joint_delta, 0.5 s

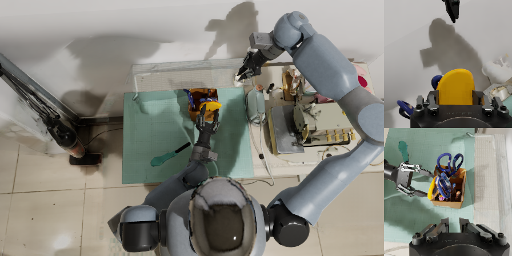R joints -113 -51 85 77 55 -20 -76, 530 -148 299, -2 37 -93, 100 7 0, 18. L joints 60 -69 23 -118 16 29 -32, 468 -41 166, 96 -26 1, -22 -81 -54, 58. Camera 37 49 1267, 29 0 -96, -5 -100 -1

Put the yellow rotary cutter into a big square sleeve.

R500500500500500500500501 L501499499500501500501510
